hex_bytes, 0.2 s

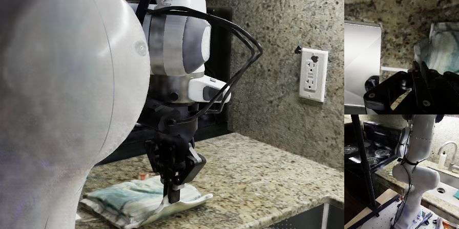R -1 350 725, -5 100 -3, -67 -1 74, 9. Camera 409, 0 28 96, 100 0 0

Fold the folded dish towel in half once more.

7FF7FE805800800800FFF
